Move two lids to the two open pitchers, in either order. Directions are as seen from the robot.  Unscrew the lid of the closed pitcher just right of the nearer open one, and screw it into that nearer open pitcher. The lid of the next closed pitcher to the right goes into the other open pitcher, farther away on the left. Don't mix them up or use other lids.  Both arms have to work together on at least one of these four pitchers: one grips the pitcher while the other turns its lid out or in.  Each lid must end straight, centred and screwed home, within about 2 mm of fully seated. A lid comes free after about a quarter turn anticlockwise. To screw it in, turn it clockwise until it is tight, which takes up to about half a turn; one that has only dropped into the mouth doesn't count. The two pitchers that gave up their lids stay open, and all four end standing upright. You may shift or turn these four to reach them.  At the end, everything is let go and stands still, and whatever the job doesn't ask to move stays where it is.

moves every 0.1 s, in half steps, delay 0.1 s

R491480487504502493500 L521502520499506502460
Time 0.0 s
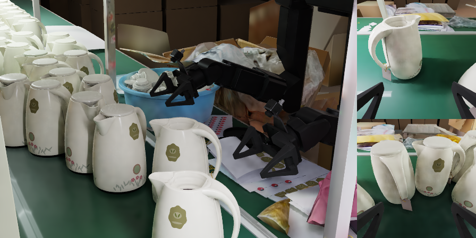C521 R485622603418537456454501589099e582633665 L536624501417538458455500589100e646633545

R483462471506504488500 L547504540500512504460
R470426453502502492500 L568510552501514503460
R484438456 L551506528500508500466
R483452458499500497500 L529498535498508504482
R484468452505504487500 L520494553496512507495
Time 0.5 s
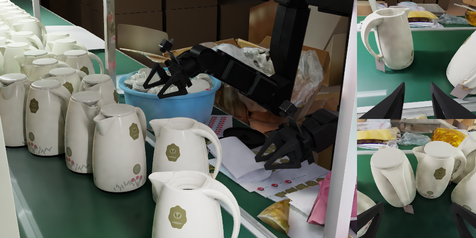C521 R481615599421548462457500590099e571633656 L544626510413536466463497593034e658631549

R472452427502502487500 L528506573500514504500
R476460445 L524514550502508501500
R479482453502498492500e450484466 L505506547499508502500
R478496451508502484500e444478460 L492504561497512505500
R464480433509502487500 L485508582501516507500
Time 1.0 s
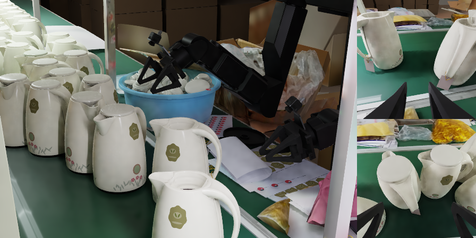C521 R476609589426559467461502592099e560630644 L546627522408531474473499596031e664630552

R473470446 L496514556504508502500
R480490447503498490500 L487516552504508500500
R475506447506502483500e450468461 L475516554501512503500
R464494430506502483500e434456449 L466522572503514504500
R474482444505498494500 L478520547504508502500
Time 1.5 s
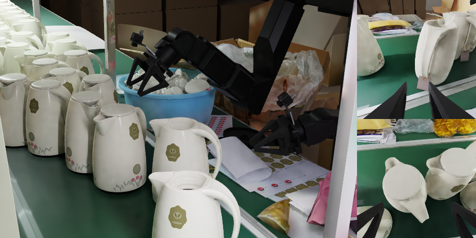C521 R469606578432568473464502593099e547624634 L542629537405526485484498599031e664630556

R473504455505498489500 L470514545504508502500
R469526455508502484500 L461512550501512503500
R457528447510502480500 L447512565502514505500
R470506458504500488500e458462477 L463508542503508504500
R488502478e473480500 L464512540504508502500e467508490
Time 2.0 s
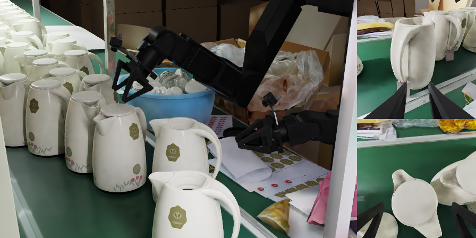C521 R461607568439576477466501594099e537616625 L535632550403524495494497600031e658632557

R498508495 L455512545500512504500e460510482
R493510510 L443514561499518506500
R494508508 L463514533499508502500
R495506506 L462516535500508500500
R496506507e485494521 L450510546503512504500e448506487
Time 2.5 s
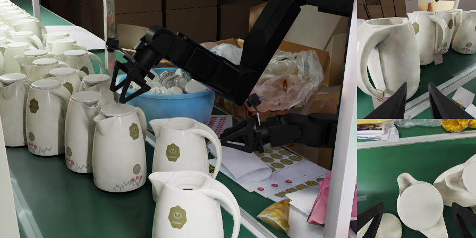C521 R460607566440577477466501594099e535614624 L526634559402520504504497600031e649634555

R496504507e482494522 L434508554502516505500e432508479
R494498508 L455506536501510503500
R499496497 L458512530501508503500
R501494494 L447510543502512505500
R501496494 L431512552501516503500
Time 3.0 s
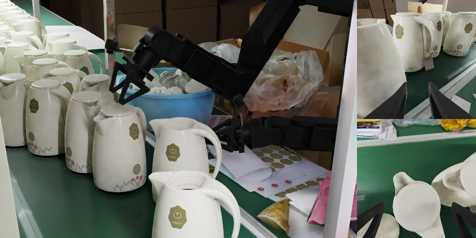C521 R460608567440577478466500594099e533613627 L515636569402516515514498599031e639635552

R501496494 L450502533501510503500e441498479
R502500496e487494512 L452506529501508503500e441494475
Re487494513 L445512537498514504500
R495500509 L435518527497514501500
R495500509 L452512516500508500500
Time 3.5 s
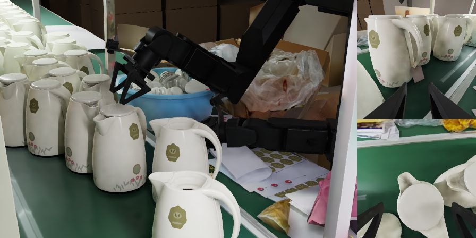C521 R460608566440577477465500594099e532612628 L502637577404512525526499597031e624634547

L458506521502508501500
L462504526504508502500e450488484
L458502517502506501500e446484477
Re489494512 L467498512496508503500
Re487492512 L475506505
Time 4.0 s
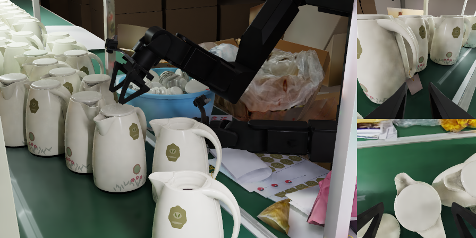C521 R460608567440577478466501594099e531612628 L492637581406510532532500595031e612631543

L481510506501504498500
L482504509
L478496509502502501500
L478494512503504504500e469488486
L478496513e468486484
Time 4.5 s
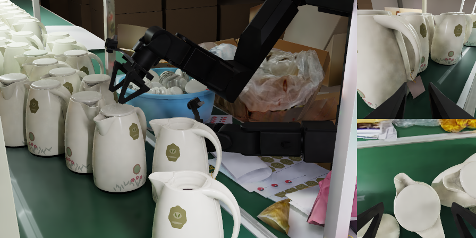C521 R460608567440577478466500594099e530611630 L488639581407509535535500594031e607630541

L486498506
L495504497
L499506497
L499506497
L499506497
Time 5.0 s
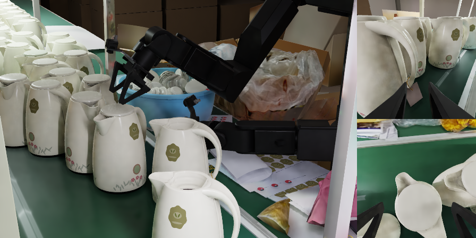C521 R460608566440577478466500594099e530611630 L486638584407508536537500593031e603628540

hold
hold
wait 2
R496514503 L479502507
R496528503 L460504513500502500500
R500530504 L462502512
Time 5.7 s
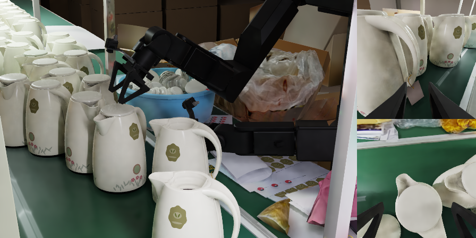C521 R459607566439576477465501594099e530611630 L484640583407509536536500593031e602627540

R504536506 L465496520
R502538505 L471498521e462482501
R505544507504502496500 L470500523501504498500e458480499
R507544508505502494500 L480494521497506501500
R508540506503500495500e504508515 L482496513
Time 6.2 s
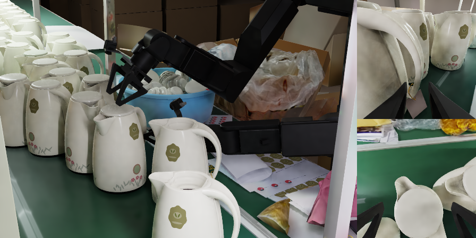C521 R458609566438575477466501594099e530612630 L477640585408510537537500593031e593623539

R508534506e502506514 L486498520
R506530510506500496500 L481494520
R507530508 L479490519e470482498
R507528504 L486490515e474484494
R509528505 L491494518496506503500
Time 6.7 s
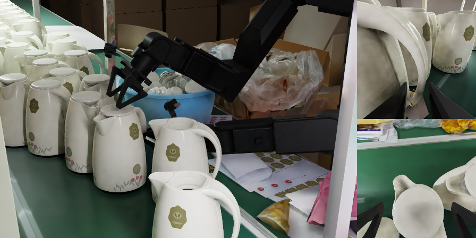C521 R458611566438575477465501594099e529611632 L473641586407509537537499593031e589621540

R509528505 L491500509
R509528505 L492502507
R509528505 L495496509
R507522504 L497490514
R504512500 L497490514
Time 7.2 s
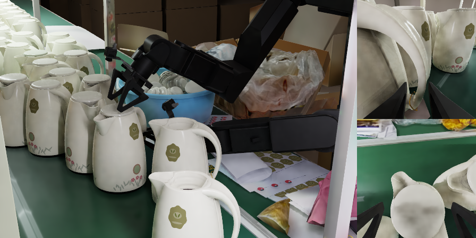C521 R459614567439576478465500594099e530612632 L472642586408510537537500593031e586620539

L497492514
L497490514
L498492513
L498494508
L498496504
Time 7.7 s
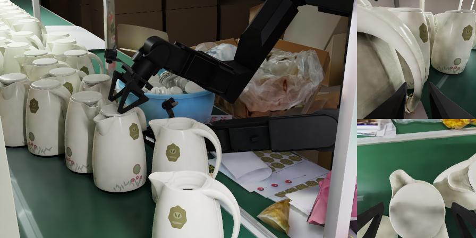C521 R459614567440577478466500594099e530612632 L472641587408509538538500593031e586619539

hold
hold
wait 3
R501502498500500500488
R501504498500500500488
R501516498500500500494
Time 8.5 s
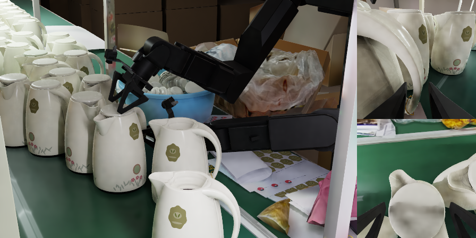C521 R459615567439576478466500594090e530613632 L472640588408509538538500592031e586619540

R501524498
R504520497
R504514500 Le496494491
R504512500 Le496494491
R504512500 L502502496
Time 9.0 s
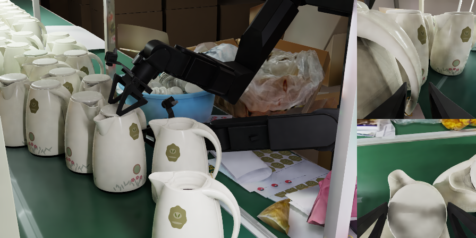C521 R458616567438575478466499594087e531613632 L472640589408508538539500592031e585619540

R504512500 L502502487
R504512500 L500502491
R504512500 L501502494
R504510502499500497460 L501502494498498499476
R502508501499500497460 L501502494500500500476
R501508503501500498460 L504502500501502498487
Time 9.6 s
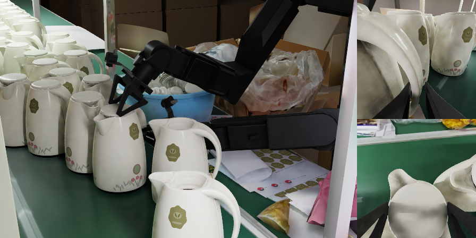C521 R459616566438575478466500594085e531613632 L471640588408509537537500593018e585619539

R501508503501500498460 L504500506501500498493
R501508503501500498460 L504500506501500498493
R501508503 L502498505502500501493
R503504504501492498490 L502498505
R504500504501484498490 L502498505
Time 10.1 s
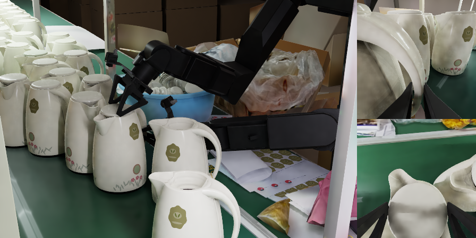C521 R459616566438575477465499594085e531613633 L471640587408509537538501593015e585618539

R503500508499482497490 L502500505
R502500510498482499490 L502500505
R503500508498474499490 L502500505
R503500508500468500490 L502500505e492492489
R500498509500466500490e475484554 L502500505e491490487
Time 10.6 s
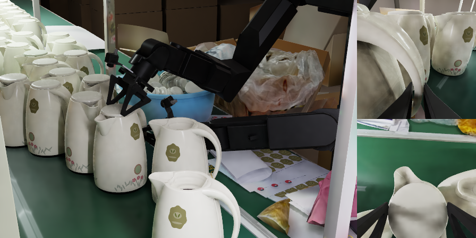C521 R459616566445576465446500584085e529612639 L471640587407509537537499593015e585618538

R497500510500466500490e473478554 L503502504
R496498507502466501490
R492498507504466502490
R492498507504466500490
R490498506504468500490
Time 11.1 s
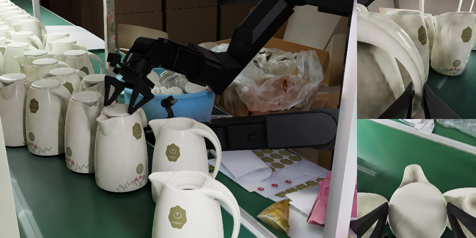C521 R461616566459575448422501563085e524608650 L471640588408509538538500593014e584617537

R489498508504466502490
R489498508504466502490
R489498508504468502490 Le493490487
R487498507504468502490 Le491490487
R486498511504468500490e461446516 L504506502
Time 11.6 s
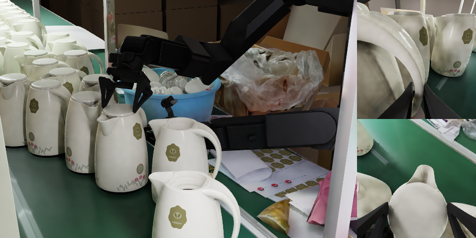C521 R462616565478575438406500534085e518601654 L471640588408508537538499593015e583617536

R487498509504468500490e461444507
R487498509505466503490
R487498509504468502490
R485498508504468502490
R484498510504468500490
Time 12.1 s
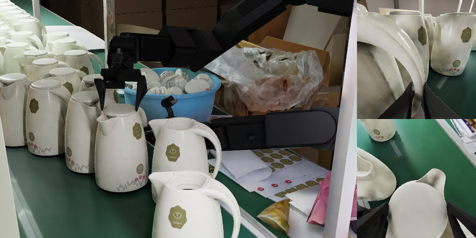C521 R462616565499575434400499501085e510590654 L471640588408508538538500592014e582616536

R484498510504470500490 Le492490489
R483496507504470500490 Le490490488
R484486505504478500490 L503504499
R484478505504488500490
R486458506501494503490
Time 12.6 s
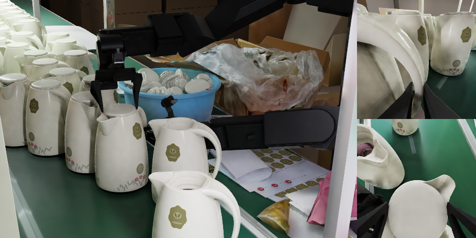C521 R463616565518575437404501474084e504577647 L471640588408509538538500592014e581615535

R486450506503496504490
R485446504 L499500493
R484442501499498506490 L499502493
R484444501498500508490e487458513 L499502493
R483446503497500510490e487458516 L499502493e494492490
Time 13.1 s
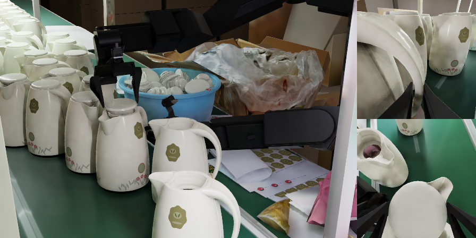C521 R463613566522577440404504471084e502574645 L472640589408509539539500592014e581615535

R485446508499498511490 L500504496e494492490
R484442505497498510490 L500506496
R483444503495498509490 L498502495
R483442503495498509490 L498502495
R483446503495500509490 L500504496
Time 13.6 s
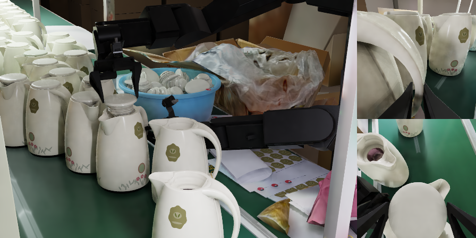C521 R463609566522577440404505471084e501570646 L472640589408508539539499592014e581614534

R482454504497500510490 L498502495
R485458504495500509490 L498502495
R486458502495500509490 L498502495
R487458504495500509490 L500502496
R487458504495498509490 L500502496
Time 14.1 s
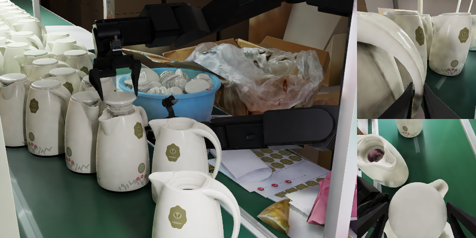C521 R463608566521577440404504471084e501569647 L472640589408508539539500592014e581614534

R487466503496500507490 L500502496
R494480499 L500502496
R501496498 L500502496
Re499492502 L500502496
L500502496
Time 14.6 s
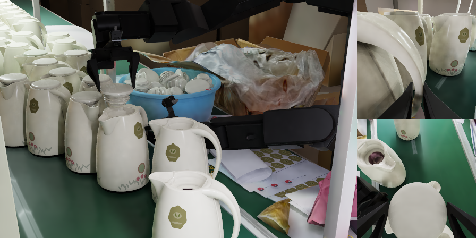C521 R461603566519577439404500471084e500567648 L472640589408508539539500592014e581614534

R497500505 L499502497
R498492499 L499502497
R500492496
R499496497 L499502497
hold
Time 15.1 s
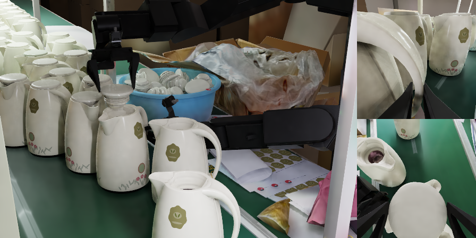C521 R461603567518577439404500471084e500567648 L472640589408508539539500592014e581614533

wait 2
L499504497
hold
L499504497
R524486492500488500490 L499502497500500500518
R548468484500478500490 L499504497498500499518
R539472481501482503490 L500500500500502500513
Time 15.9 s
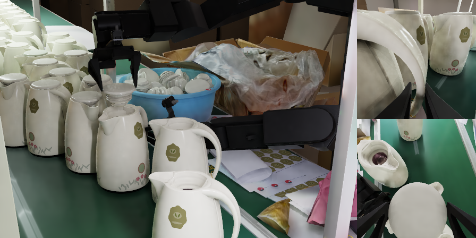C521 R464601566522576439406501467084e500566648 L472641588408509538538500592024e581614533

R544484480500482504490 L499488515
R561496477500478500490 L497488514
R558504478500480500490 L499488515
R552516481502482501490 L511486510
R553518480501484498490e501500494 L520486505
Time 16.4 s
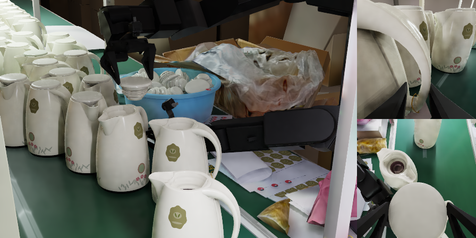C521 R474596561529577443411499454084e500564647 L472642587408510538538500592030e581614532

R556518479501484498490e500498491 L526486502
R545520487504484500490 L527492500
R526510493500492500490 L521498506e511502488
R514506494 L521496506e512502486
R513506493 L525498504
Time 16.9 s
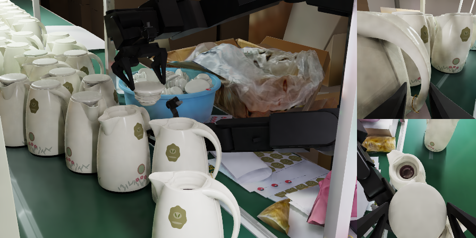C521 R482599559534577447416499445084e499563646 L475640585408509537538499593031e584615529

R506508496 L525490504
R506508496 L525490508
R506508496 L524494510
R506504496 L524496510
R506504496 L526500511
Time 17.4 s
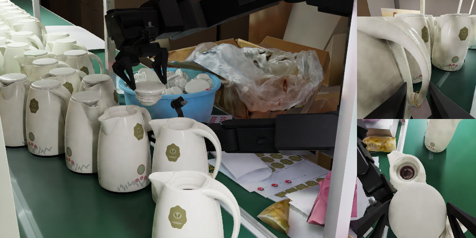C521 R482599559534577447416499445084e499563646 L478639583408509538538500593031e587615526

R506504496e499494497 L521502511
R505504498e499494497 L517504511
R501506503 L513506509
L515506510
L513506509
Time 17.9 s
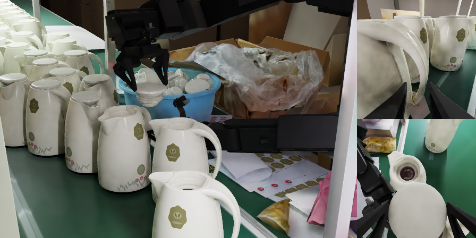C521 R483599558535577447417499445084e499563646 L479638583408508538538500592031e588616525

L513506509
L511506510
L505500507
L501496507
L500494504
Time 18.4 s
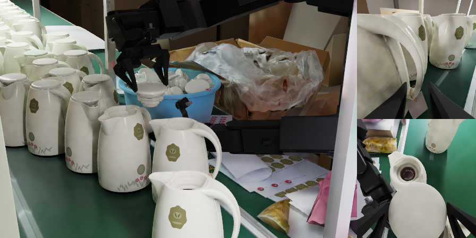C521 R483599558535577447417500445084e499563646 L481639584408509538538500592031e589616525

L500496504
L500496504
hold
hold
L505496507e506506505
L521490520504498500500e526524520
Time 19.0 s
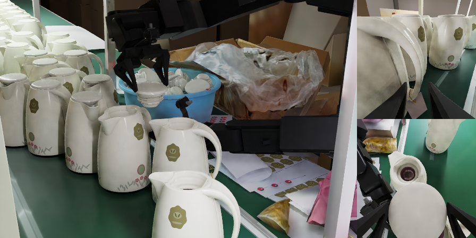C521 R483599558535577447417500445084e499563646 L481639584408509539539500592031e591617526

L543480531512492499500e559546539
L559468530518486500500e588564560
L569450515521480502500e611568578
L574434486521470504500e625564594
L584434444517458502500e639552602
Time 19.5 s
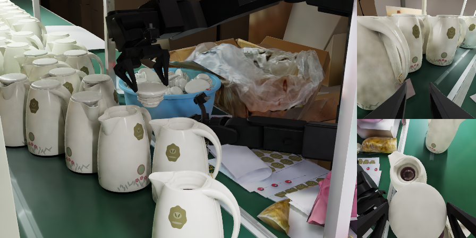C521 R483599558535577447417500445084e499563646 L495637587405510529529497596031e609628536

L596448403513450496500e647536603
L609462378506446492500e645518603
L616472368501446489500e633502596
L612480380499452488500e611490585
L596484403498460490500e584486569
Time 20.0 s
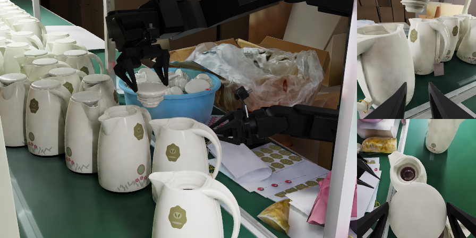C521 R483599558535577447417500445084e499563646 L522631562403519489488497599031e643635558

L560484439501474494500e546488546
L522486473503488499500e515496523
L501488489503494504500
L497494496
L496496498
